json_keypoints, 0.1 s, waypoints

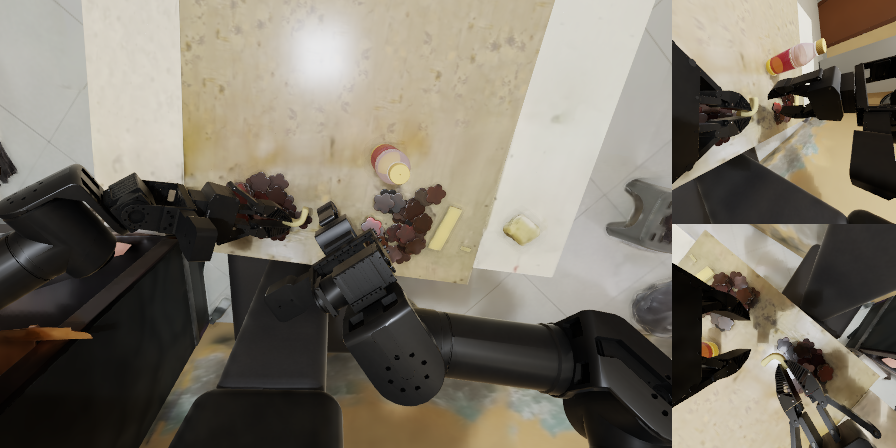R 258 -111 83, -4 5 -100, 83 55 0, 51. L 263 -10 85, -28 -80 -53, -94 33 0, 9. Camera 460 -101 695, -31 -1 -95, 2 -100 0
{"right": {"points": [263.0, -117.2, 202.9, 228.7, -130.8, 83.2, 288.2, -91.2, 83.0]}, "left": {"points": [296.8, 85.8, 148.8, 249.6, -5.1, 84.6, 277.0, -14.8, 84.7]}}

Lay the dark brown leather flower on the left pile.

{"right": {"points": [258.9, -145.0, 203.9, 225.1, -162.1, 84.3, 282.4, -116.3, 84.0]}, "left": {"points": [264.1, 62.5, 145.4, 219.3, -29.4, 81.5, 240.9, -37.1, 81.5]}}
